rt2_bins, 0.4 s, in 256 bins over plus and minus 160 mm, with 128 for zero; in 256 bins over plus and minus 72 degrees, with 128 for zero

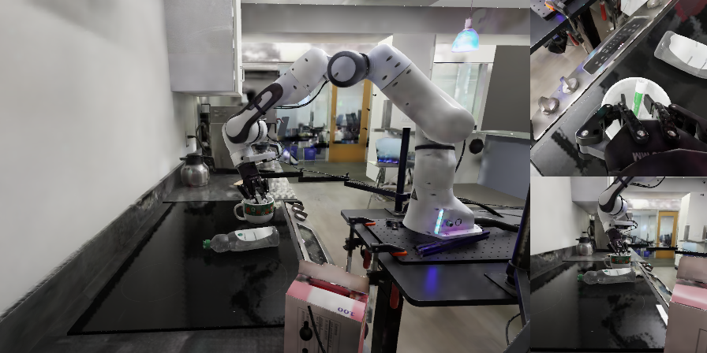R 535 -187 77, -36 37 -86, 75 66 -2, 41. Camera 563 832 442, -4 -97 -24, -100 4 0

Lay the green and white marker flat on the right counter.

0 128 128 129 128 128 128 254
